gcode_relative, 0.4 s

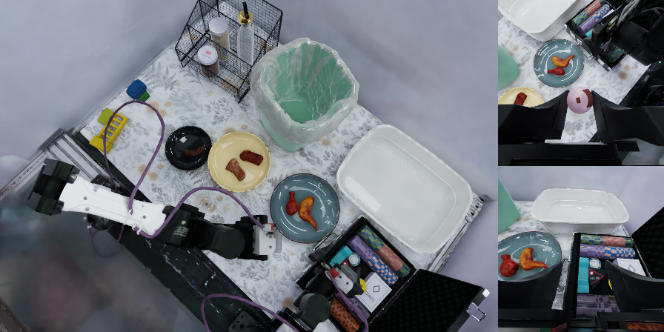R 327 -319 89, 98 -8 -16, -7 -99 11, 91. L 222 -118 178, 54 -64 -54, -77 -64 -1, 44. Camera 188 -95 963, 18 16 -97, 66 -75 0

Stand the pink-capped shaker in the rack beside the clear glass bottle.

T2 G91 G1 X8.8 Y40.1 Z20.2 A0.2 B0.1 C7.9 S28.3
